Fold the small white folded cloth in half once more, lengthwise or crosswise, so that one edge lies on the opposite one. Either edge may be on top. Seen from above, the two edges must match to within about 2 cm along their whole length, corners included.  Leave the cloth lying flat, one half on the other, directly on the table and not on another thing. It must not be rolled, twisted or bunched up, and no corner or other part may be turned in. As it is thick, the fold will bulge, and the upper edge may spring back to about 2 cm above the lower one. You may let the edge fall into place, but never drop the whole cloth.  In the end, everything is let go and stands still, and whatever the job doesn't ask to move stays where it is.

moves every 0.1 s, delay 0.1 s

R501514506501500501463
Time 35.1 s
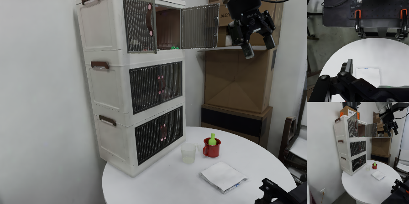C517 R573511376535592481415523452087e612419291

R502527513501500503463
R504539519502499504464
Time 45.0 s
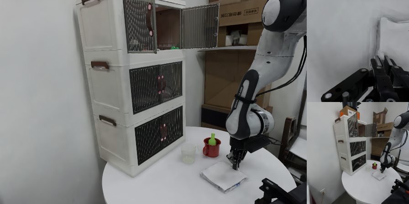C517 R590645435500600500414500449009e603482384

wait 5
R499481499504499493492
R498463500508498487492
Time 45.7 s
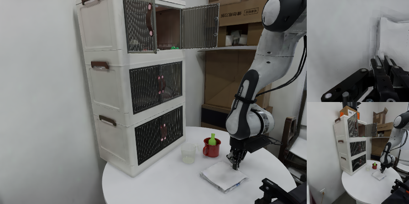C517 R590645435500600501414501449009e602482384

R496451497511498481492
R493442492512499477492
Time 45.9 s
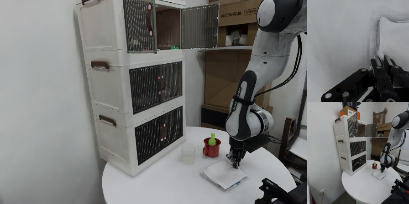C517 R591645436504600504414505449009e599482383

R490444486513500476492
R489450481514500476492
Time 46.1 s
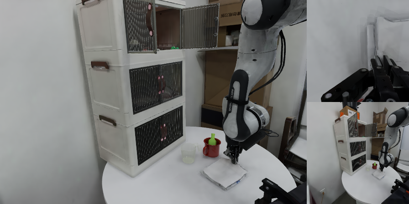C517 R589636438519597512417522449009e580477377

R488465477514501476492
R487477474514502477492
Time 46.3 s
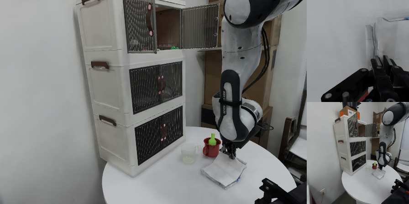C517 R585629437531593520421536450009e564474367

R487490474514502476492
R488498476515502475492
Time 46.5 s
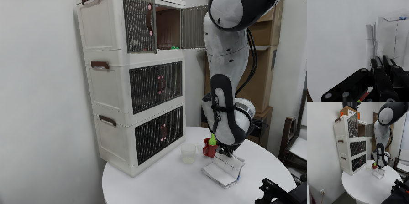C517 R581625433540588526426548454009e550476356

R489505479515501474492
R488508482516501473492
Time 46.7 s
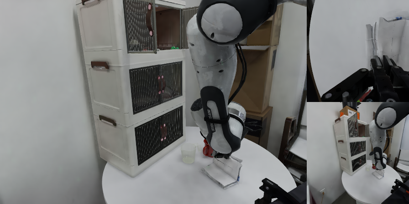C517 R576624429550580532432560458009e539481343

R486511485516501473492
R484513487517501473492
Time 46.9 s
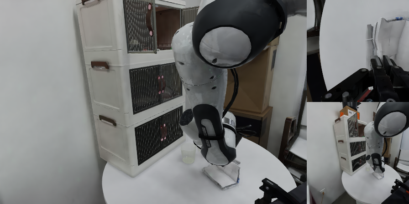C517 R572625425560571537440571463009e532489330

R481515487513501479492
R479517486510501484492
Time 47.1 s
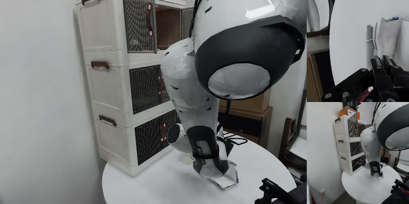C517 R568626422568559543449581469009e528498320

R480518485505501490492
R484517484502503494492e501517498
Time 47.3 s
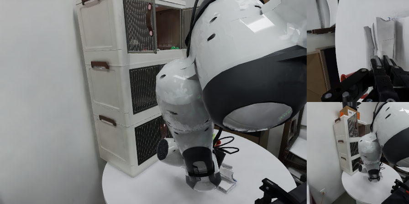C517 R562628420571551548456586473009e527505313

R488516483499504497492e501507505
R497511487498504497492
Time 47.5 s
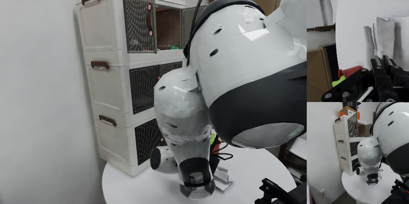C517 R557631417572549549458587475009e527508311

R500509489498503497492
R503508490498503497492
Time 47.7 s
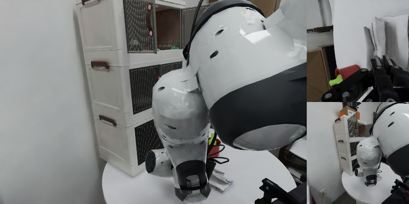C517 R554632416572549549457587475009e527508311

R503509490498503497492e501498513
R504509490498503497492e501498514
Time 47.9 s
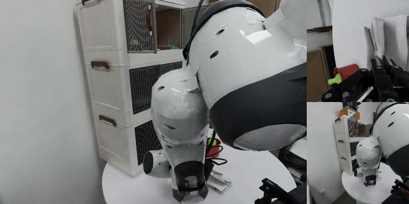C517 R552633415572549549457587476009e527508311

R505509490497503497492
R506508491497503497492
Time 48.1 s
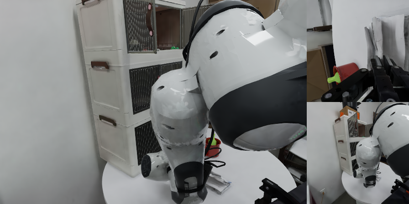C517 R550634414572549549458587476009e527508311

R506506491497503497492
R506506491497503497492e501495515
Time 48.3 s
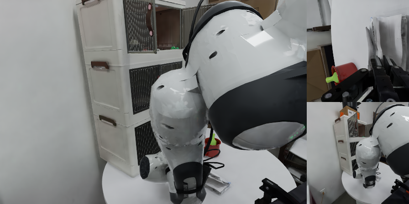C517 R549634413572549549458587476009e527509312

R507506492497503497492e501495516
R509505493497504498492
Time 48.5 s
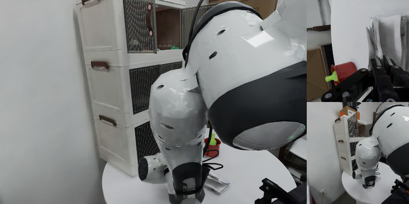C517 R548635413572548550458588476009e527509312

R511503494496504498492
R512501495496504498492
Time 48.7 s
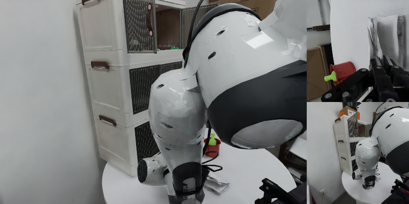C517 R547636412572548550458588476009e527509313

R513500494496504498492
R513500493496504498492
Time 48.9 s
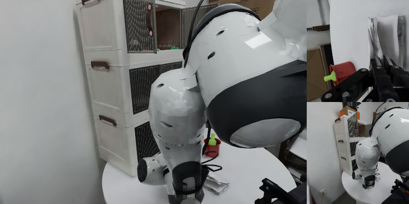C517 R547636413572548550458587476009e528509313

R512500493496504498492
R510500494497503498492
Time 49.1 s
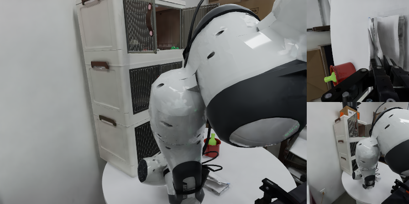C517 R549636412573548549458588476009e528509314

R506499495497502499492
R503498497
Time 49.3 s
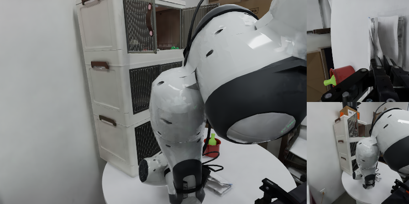C517 R550636412574548547459588475009e528508315

R501498498
R501499498
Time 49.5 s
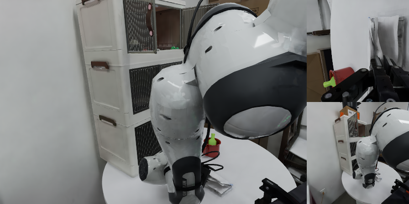C517 R550636411575549546458587475009e528507316

R501499498
R502500499
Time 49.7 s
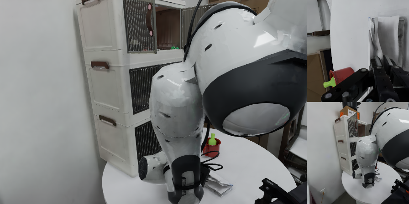C517 R550636411575549545458587475009e528507316

R502499499
R502499500
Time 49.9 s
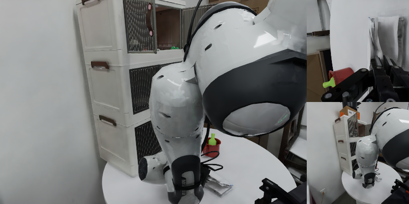C517 R550636411575549545458587475009e528507316

R502499500
hold
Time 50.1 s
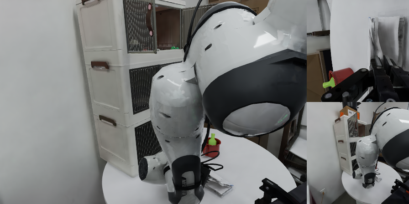C517 R550636411575549545459587474009e528507316

hold
hold
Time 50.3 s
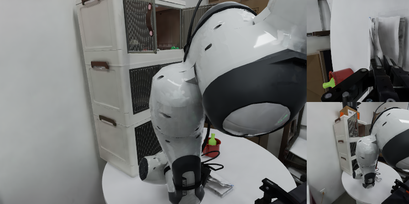C517 R551636411575549545459587474009e528507316

hold
hold
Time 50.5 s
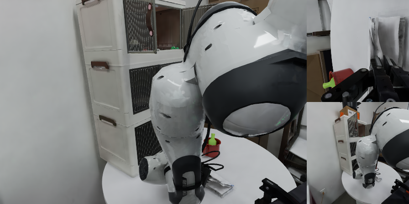C517 R551636411575549545459587474009e528507316

R499499501
R499499502
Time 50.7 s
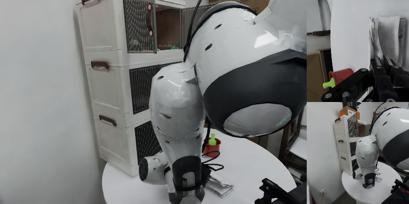C517 R551636410575548545459588474009e528507316

R499499502
hold
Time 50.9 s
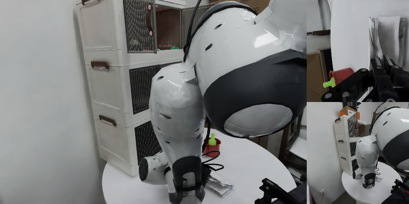C517 R551636410575548546459588474009e528507316

hold
hold
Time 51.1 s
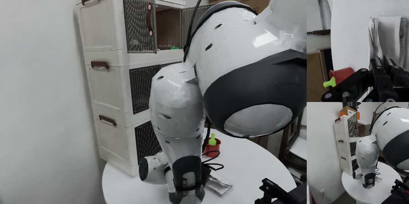C517 R551636411575548546459588474009e528507316

hold
hold
R494499496502507505540
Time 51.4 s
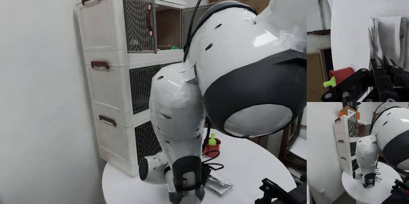C517 R551636411574548546459588474009e528507316

R487498492503513510540
R477491485504519515540
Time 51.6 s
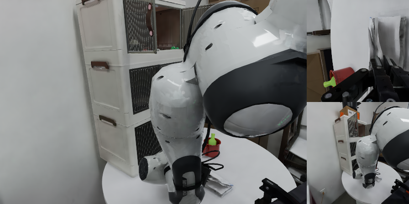C517 R550636411574549546459587474009e528507316

R469485480503522517540
R471480481503525518533
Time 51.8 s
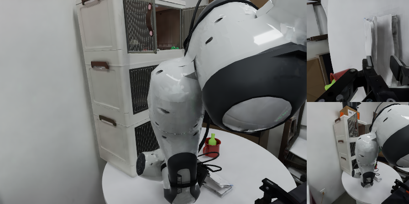C517 R547635409574553542450584481039e527504316

R476478482502526519520
R487482486502526519507
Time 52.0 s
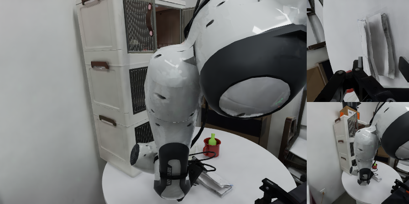C517 R543632408573557537444581486058e527501316

R496486490502526519500
R504491493502526519500
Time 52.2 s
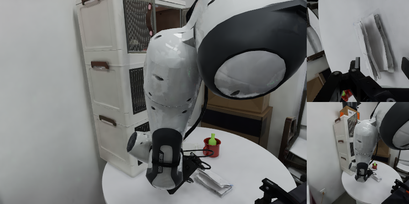C517 R539628406571563531435576494066e528495318

R506495496502526519500e512465531
R509498499502526520500e514467533
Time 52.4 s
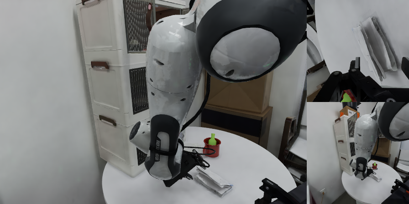C517 R540626406568570523428569505066e529489321

R509499500502526520500
R509500502502525520500
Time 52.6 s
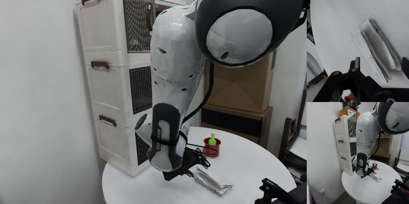C517 R542625407564575517423562515066e530485324

R509499503502525520500
R509500503503525520500
